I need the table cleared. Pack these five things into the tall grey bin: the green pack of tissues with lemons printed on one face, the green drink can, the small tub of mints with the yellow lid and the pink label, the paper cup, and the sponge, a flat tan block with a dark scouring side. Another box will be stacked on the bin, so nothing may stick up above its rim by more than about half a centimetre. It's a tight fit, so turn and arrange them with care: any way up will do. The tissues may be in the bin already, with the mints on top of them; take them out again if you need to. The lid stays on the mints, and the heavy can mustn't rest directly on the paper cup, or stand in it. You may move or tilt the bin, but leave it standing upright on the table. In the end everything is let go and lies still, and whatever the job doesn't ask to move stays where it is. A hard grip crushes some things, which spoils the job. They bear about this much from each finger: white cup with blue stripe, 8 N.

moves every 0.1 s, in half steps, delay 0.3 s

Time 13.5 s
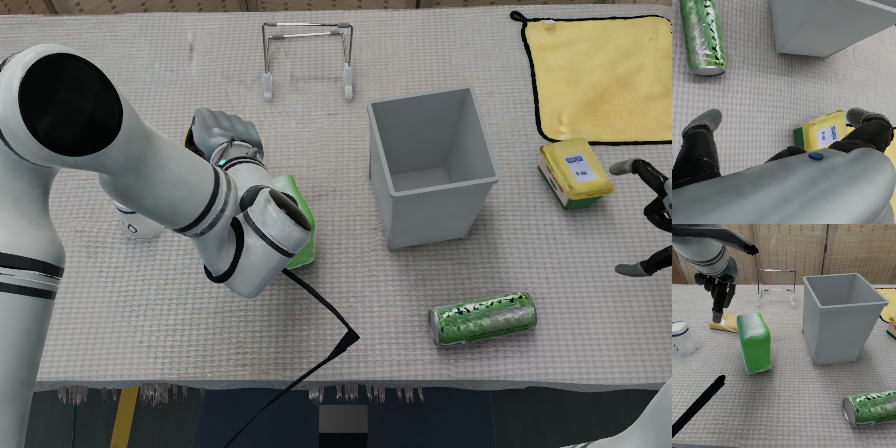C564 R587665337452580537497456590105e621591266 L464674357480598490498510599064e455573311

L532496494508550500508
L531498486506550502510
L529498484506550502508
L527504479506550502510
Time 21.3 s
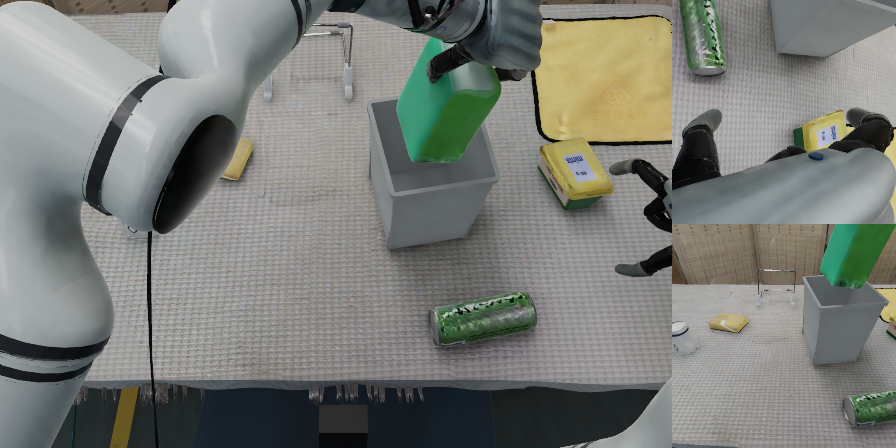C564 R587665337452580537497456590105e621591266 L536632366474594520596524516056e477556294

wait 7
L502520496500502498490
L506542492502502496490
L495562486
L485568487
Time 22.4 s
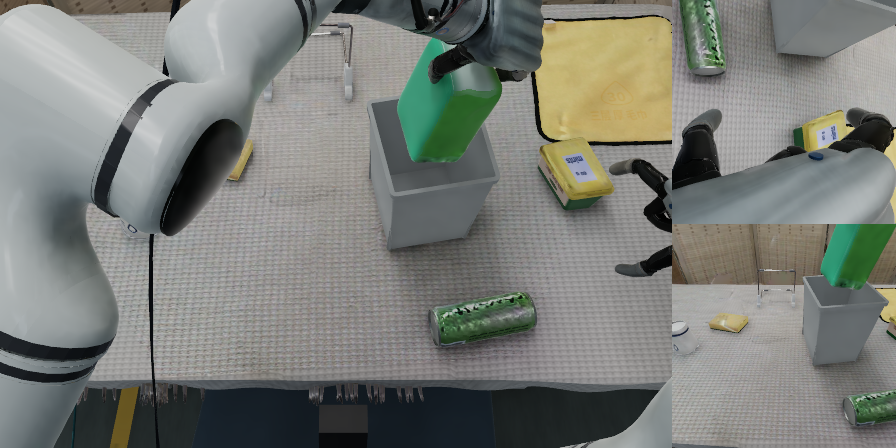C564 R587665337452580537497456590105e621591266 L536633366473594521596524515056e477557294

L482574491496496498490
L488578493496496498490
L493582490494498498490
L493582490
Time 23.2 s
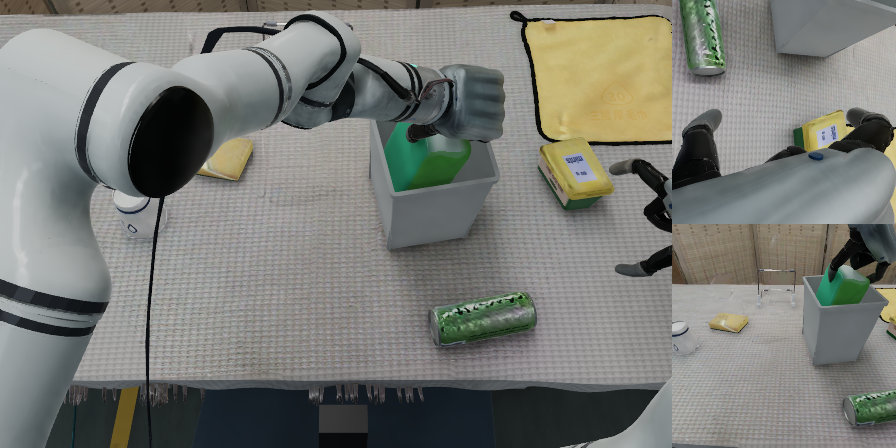C564 R587665337452580537497456590105e621591266 L532661364474594523596523514056e471567304

L496566492e469564524
L498552494
L502524496
L500508496
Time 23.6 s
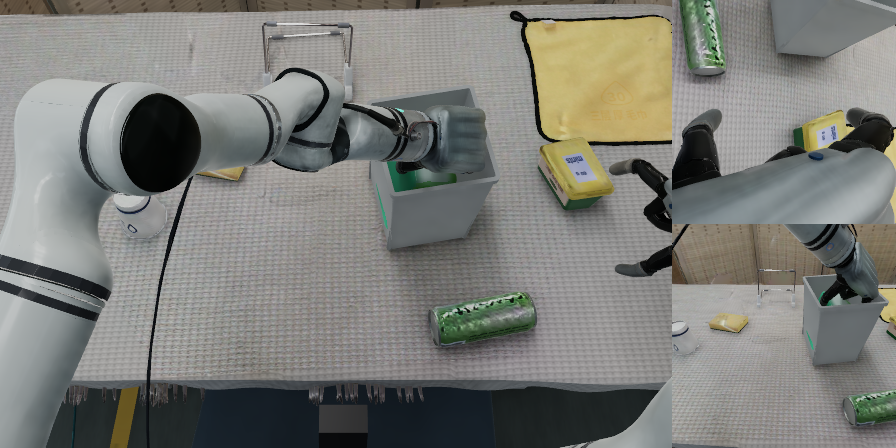C564 R587665337452580537497456590105e621591266 L530680363474594521596523515056e465580310

hold
hold
hold
hold
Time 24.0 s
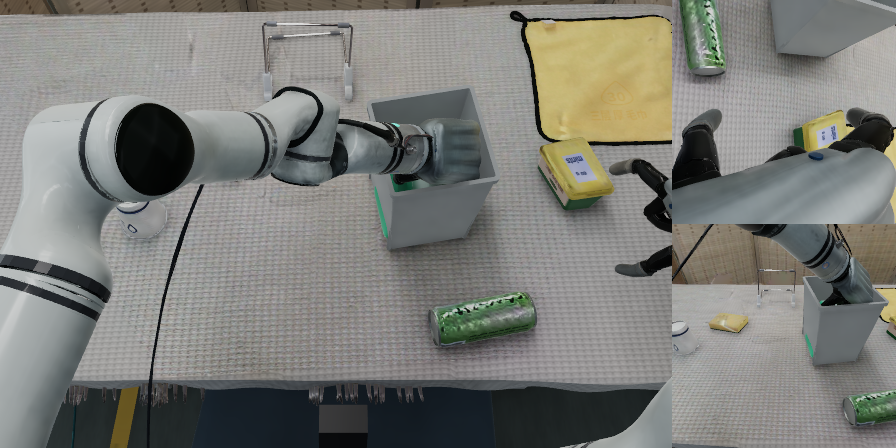C564 R587665337452580537497456590105e621591266 L530682363475594521596522515056e463585311

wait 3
L502502498500500500521
L502500498500500500521
L500500498500500500511
L500498504
L500498506
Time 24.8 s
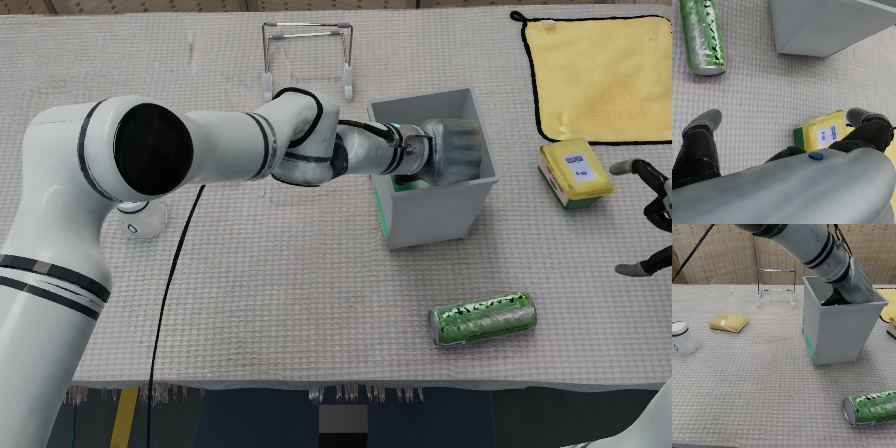C564 R587665337452580537497456590105e621591266 L530683363475595521596522515061e463585311

L500498504
hold
L504490500497500514500
L504482502494500528500
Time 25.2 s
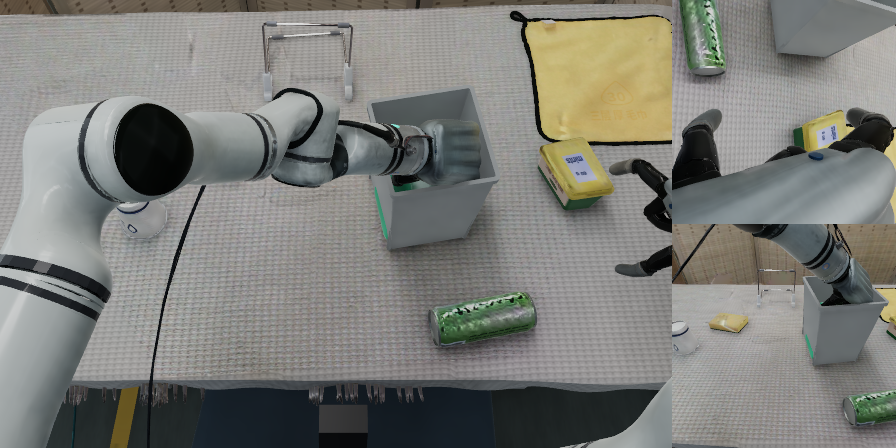C564 R587665337452580537497456590105e621591266 L530683363475594521596522515065e466584310

L507470510504510538500
L503474510504512542500
L494480506502512534496
L486486501503510526500
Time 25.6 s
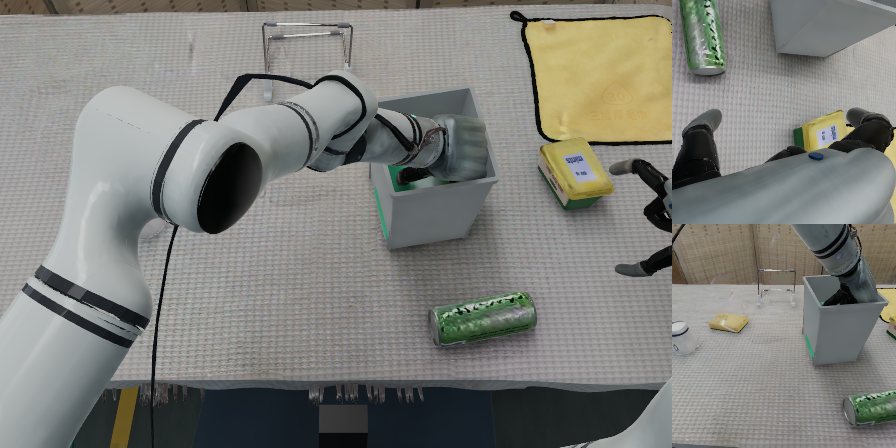C564 R587665337452580537497456590105e621591266 L531681362465593513593533518065e478582304

L482496497501504512490
L484498499502504504491
L486500497
L490496499
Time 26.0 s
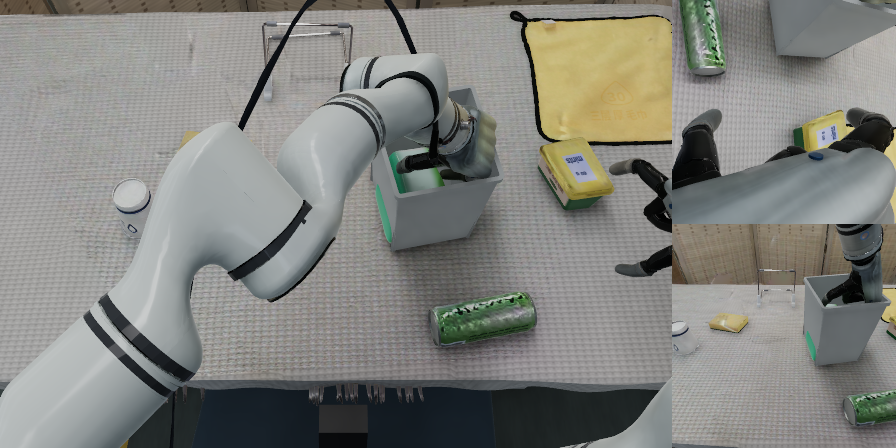C564 R587665337452580537497456590105e621591266 L530677363448584516585551514063e489586297

L488498497
L492498498
hold
hold
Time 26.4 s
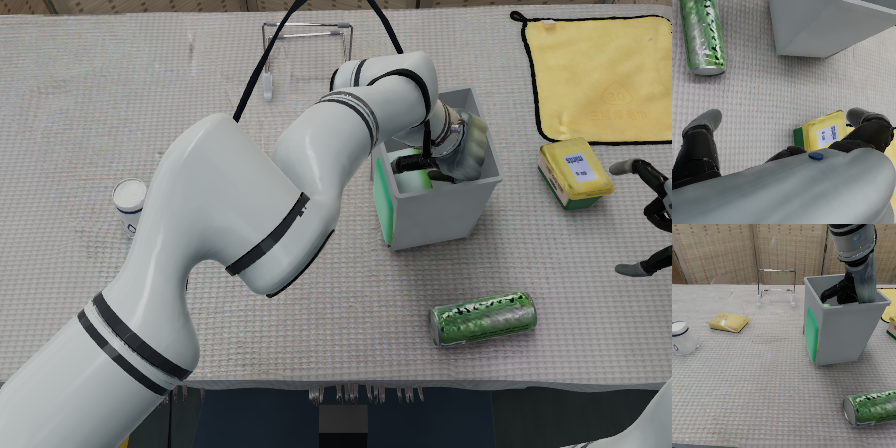C564 R587665337452580537497456590105e621591266 L526677362447583516585552513058e489583296

hold
hold
R502508506501518514495 L514480501
R503516510500534528495 L524464499
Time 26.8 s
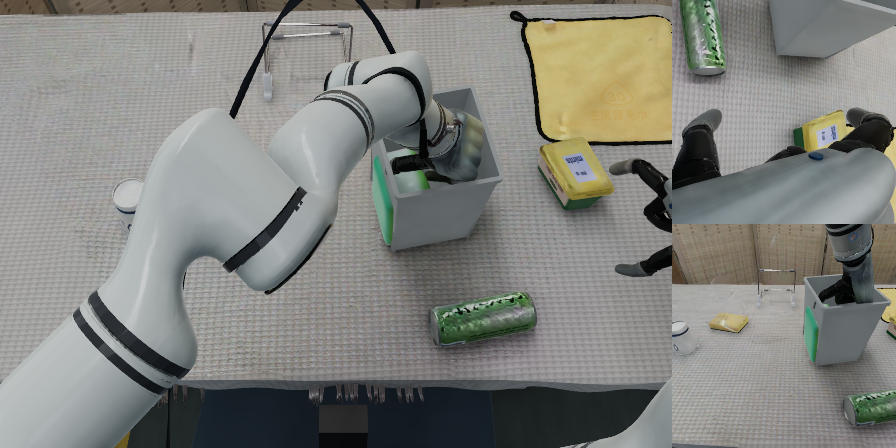C564 R587665337452580537497456590105e621592266 L526677362447583516585552513058e488582296

R505532518500540534495 L526436495
R508540529502542532500 L521416489
R510550535502542534500 L523404489
R514556537502542534500 L521408487
R516558539500542532494 L475438485502496496500
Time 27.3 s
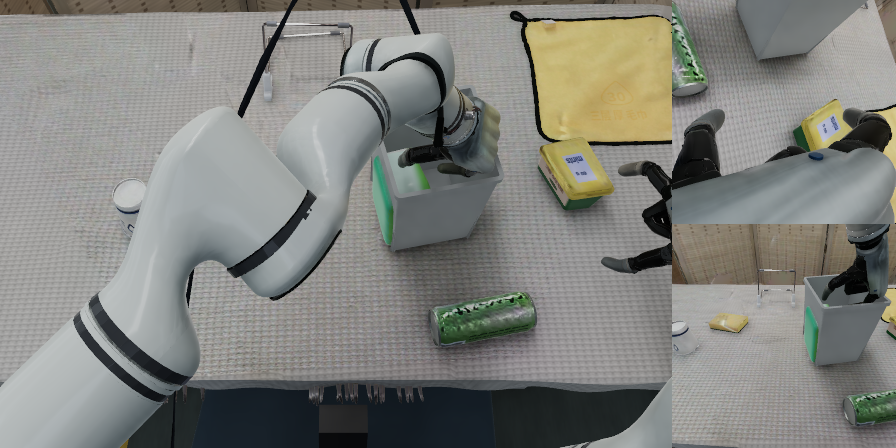C564 R589671341449569551530459586099e618605263 L531665360447584515585551513058e490577293

R514558541500542534494 L429468482500490492500
R510554541502540534495 L397490474493476486500
R510552539502540534500 L395492476495474480500
R510544533502542534500 L389496478495472480500
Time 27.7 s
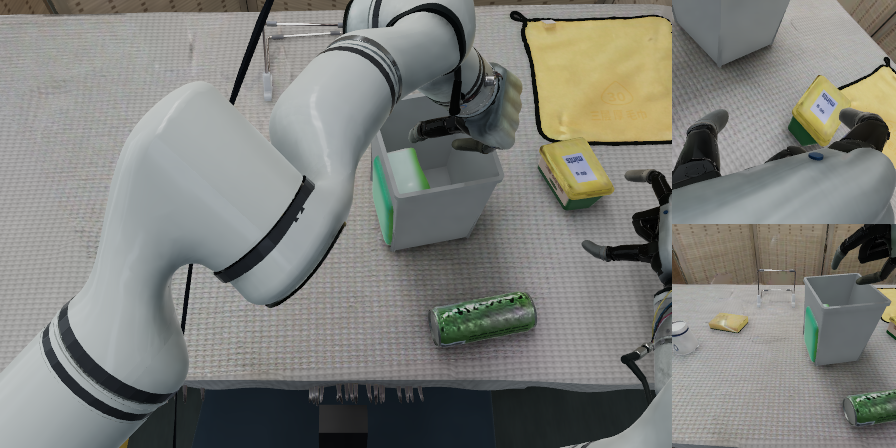C564 R592681348451558565560467573094e612620262 L528653358448584516586550515057e488565289

R508536529502542534500 L389498474493474480500
R503524520500536528500 L391498476493476482500
R499514512501530524500 L391496476493474482500
R500508508501522518500 L391496478495476482500
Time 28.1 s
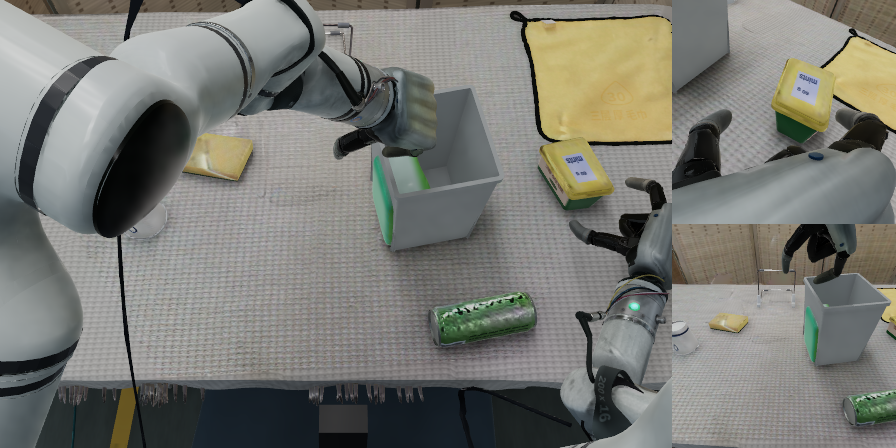C564 R595691355460546580585484551090e601633265 L506652353457590507588540526057e470549291

R498506506501516514500 L389498478493476482500
R500502502502508506500 L389500478493476482500e409494479
L389498480495478482500e421496474
Re505494514 L401500482495476482500
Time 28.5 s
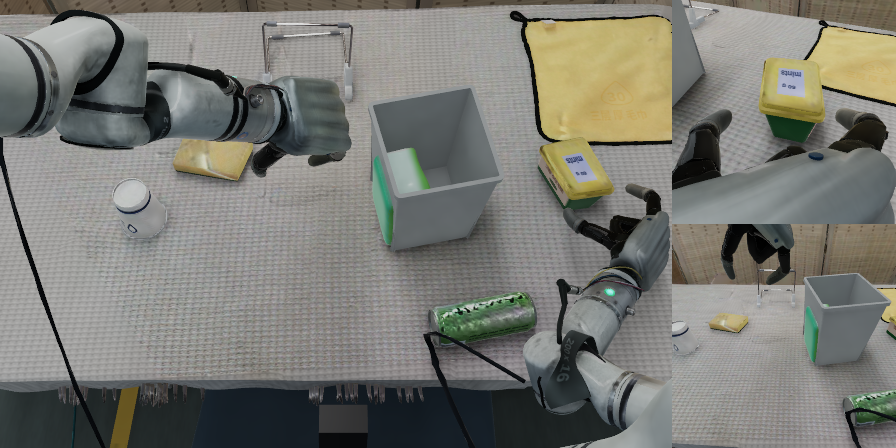C564 R595694358471540587595499532090e594638267 L480651348469595498587530540057e440543292

Re505492516 L413500485497478484500
L439500489497484488500
L456500492498488492500
L480498497500494496500
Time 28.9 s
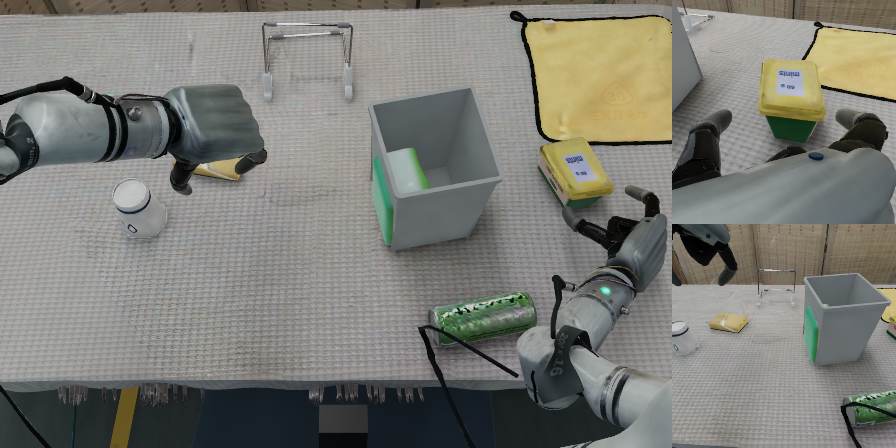C564 R595694358471539587595500531090e594639268 L462651345480598492584521551057e426543288

L492500498
hold
hold
hold
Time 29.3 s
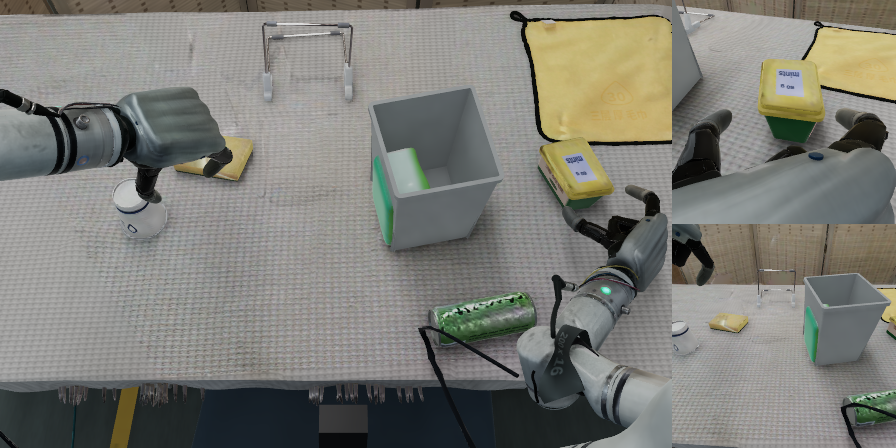C564 R595694358471539587595499532090e594638269 L455651344486598490581518556057e421543286

hold
R495512512
R493522522
R487524523
R489518517
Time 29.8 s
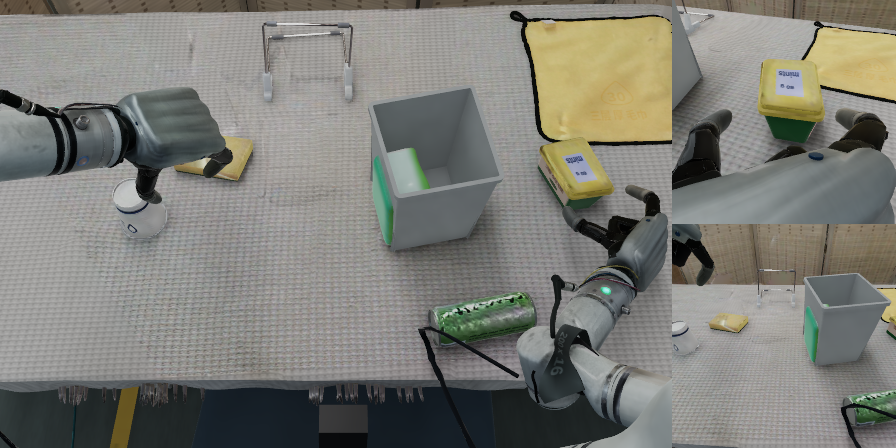C564 R596694358472539587595499531090e593638270 L455651344486598490581517556057e421543286

R491514514
R494510508e497496518
R494510506e499494520
R496510508
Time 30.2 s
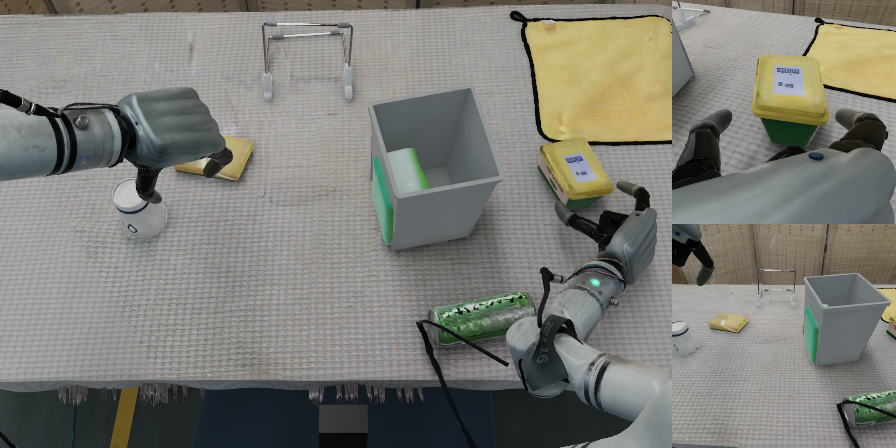C564 R594698362471539587595499532090e590640273 L455651344486598490581517556057e421543286

R497510510
R491512510
R494510508
R494506504
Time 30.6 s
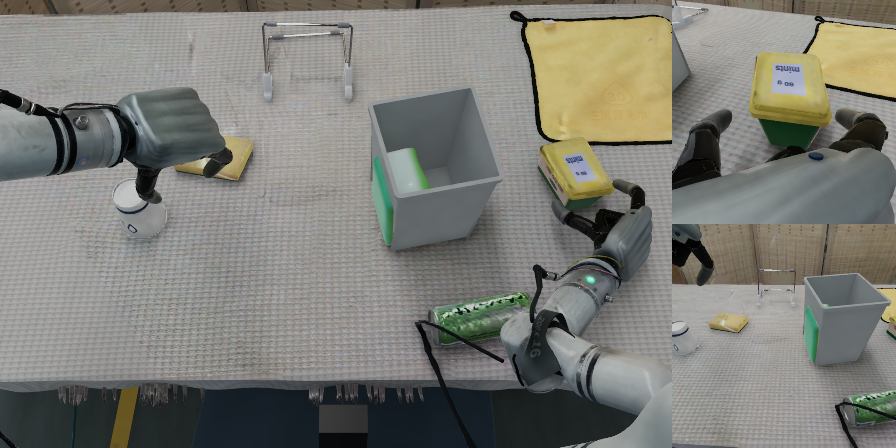C564 R594700364472539588595499531090e588640276 L455651344486598490581517556057e421543286

R496504500e504496506
R496502500500498502460e504496506
R500500500498498500460
R500500500500500500470
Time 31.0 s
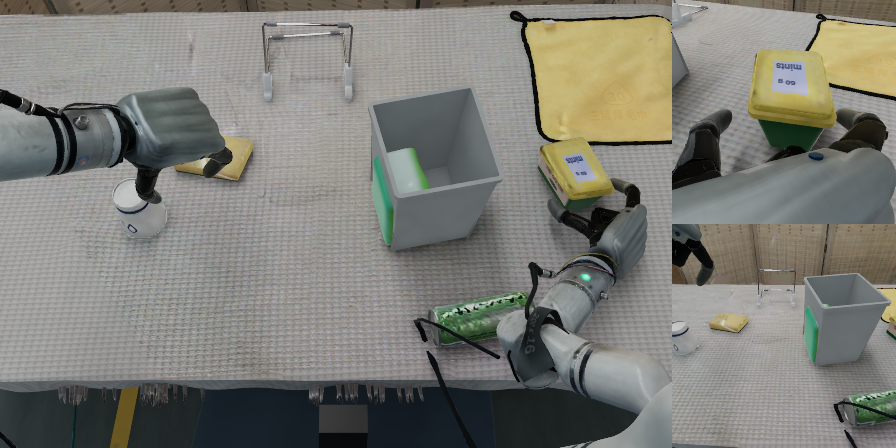C564 R593701365471539587595499531090e587640278 L455651344486598490581517556057e421543286

R500500500500500500472
R498500500500500500472
R498500500500500502472
hold
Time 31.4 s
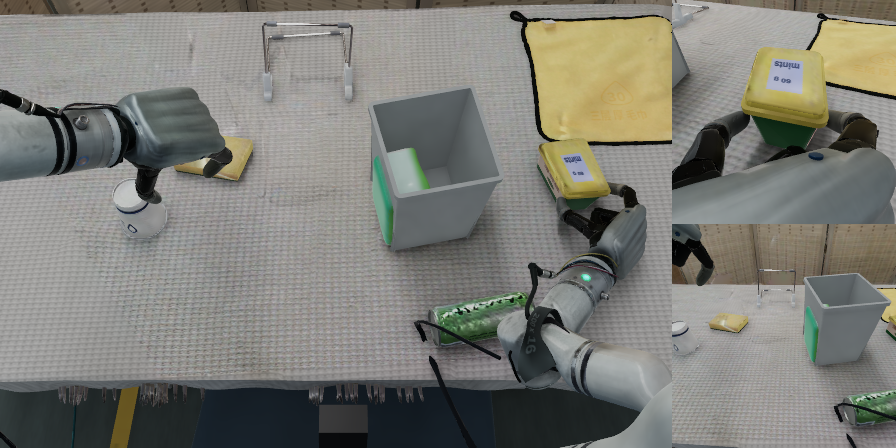C564 R593701365471539587595499532060e587640278 L455651344486598490581517556057e421543286

hold
hold
hold
R502454504491488483490
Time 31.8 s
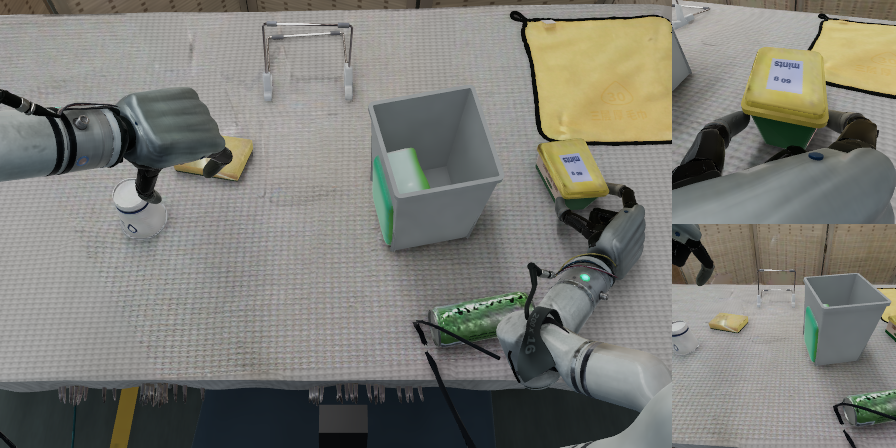C564 R593701365471539587595500532060e588639279 L455651344486598490581517556057e421543286

R501406510482476467490
R503380520482472463490
R499382526482472463490
R486386533482470463490
R480388535480470463490
R464390536480470463490
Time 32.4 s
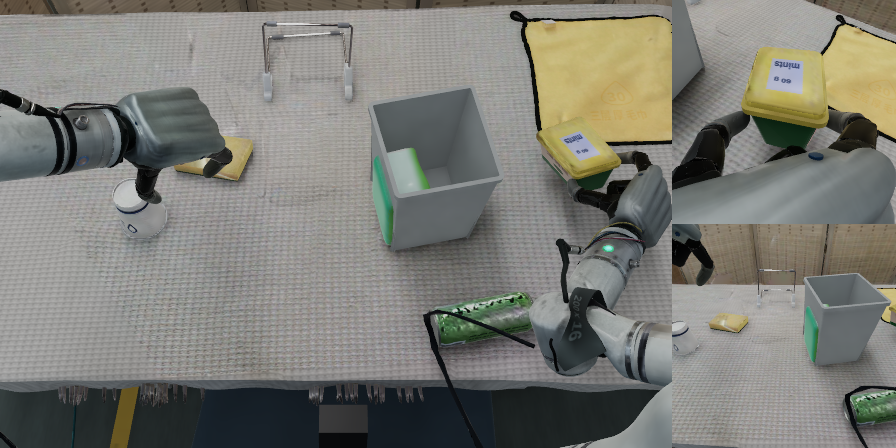C564 R592684368468558575586485549060e600627282 L455651344486598490581517556057e421543286

R454392535482470463490
R438400529480468463490
R429404524480468463490
R415414519482470465490
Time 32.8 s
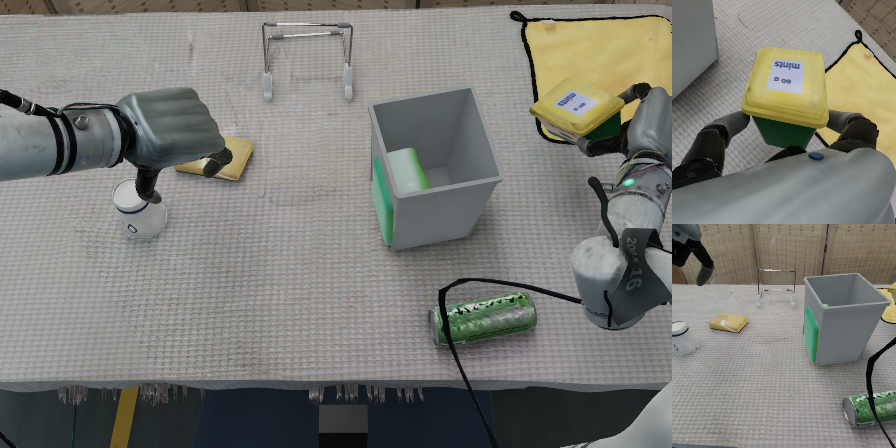C564 R586660375475580554563472572060e607603293 L455651344486598490581517556057e421543286

R409420513482470465490
R402432505480470465490
R398436502480470465490
R394452496480470465490
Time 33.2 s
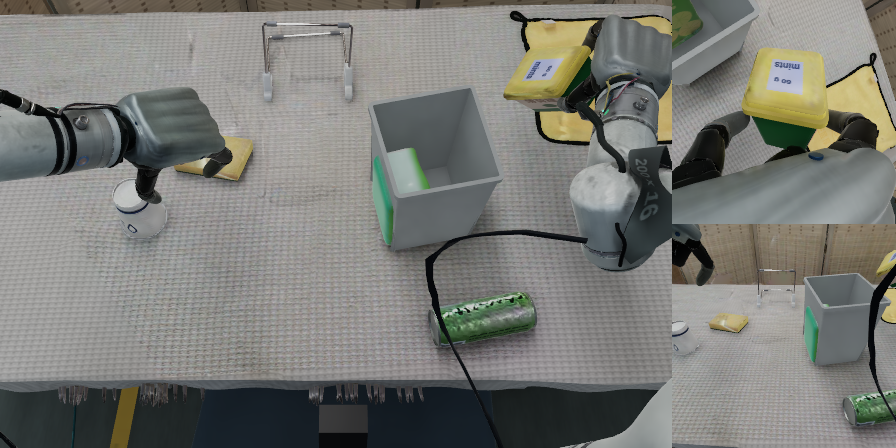C564 R572645378488592537540470587060e602586303 L455651344486598490581517556057e421543286

R394460494480470463490
R402482489478468463490
R409496487480468465490
R439518489482474469490
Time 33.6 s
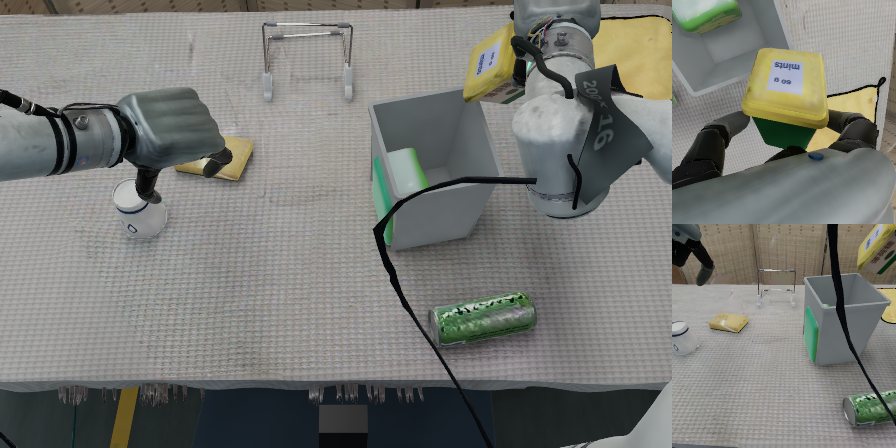C564 R550634377513597519508480598060e586571312 L455651344486598490581517556057e421543286

R462530494483478473490
R484528497487486479490
R484520497491490487490
R492510500496494494490
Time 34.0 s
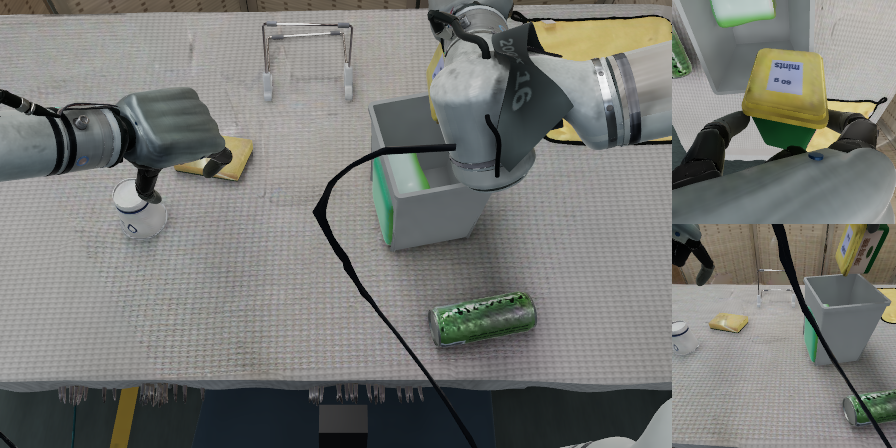C564 R537635375531594511486493599060e575567316 L455651344486598490581517556057e421543286

R496504500
hold
hold
R502524508490500497490
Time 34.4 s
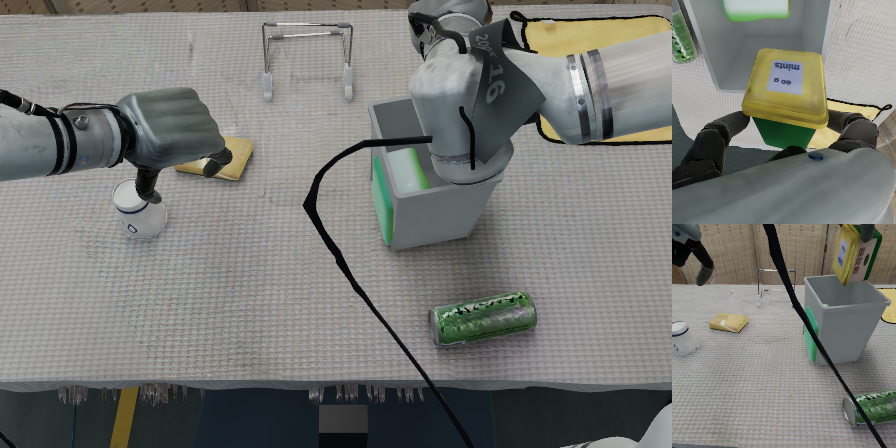C564 R535638374538592508480500598060e572567317 L455651344486598490581517556057e421543286

R503548514482502497490
R505558510486502499490
R506554508
R504532506
R502510502
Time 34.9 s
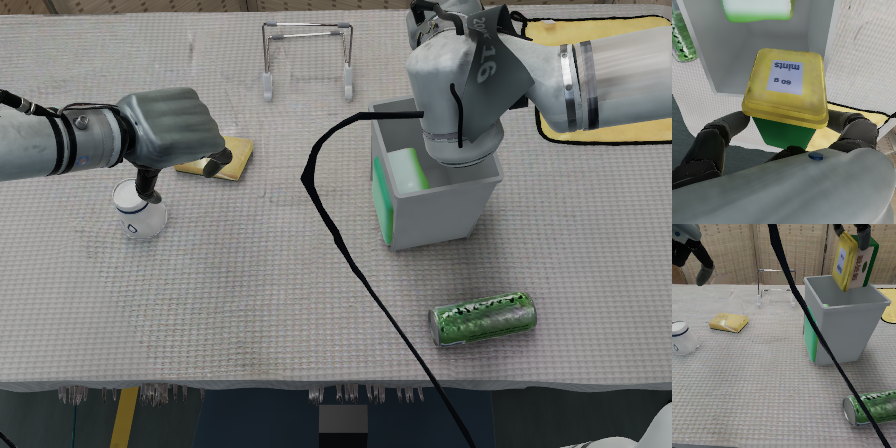C564 R536644376540592501480507598060e571569317 L455651344486598490581517556057e421543286

hold
hold
hold
hold
